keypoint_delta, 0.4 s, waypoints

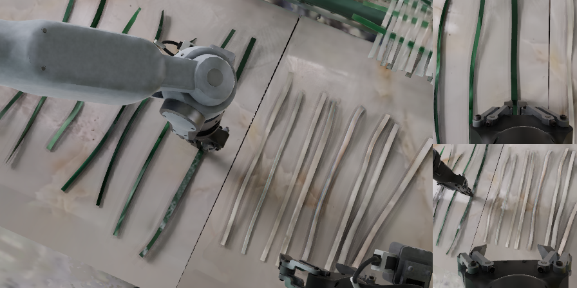R 134 799 64, -21 90 39, 95 28 -13, 89. L -26 945 278, 0 100 0, 91 0 -41, 10. Camera 956, 0 96 29, 100 0 0

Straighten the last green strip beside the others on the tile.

R500500500497499500505501499 L500500500513499494486499506
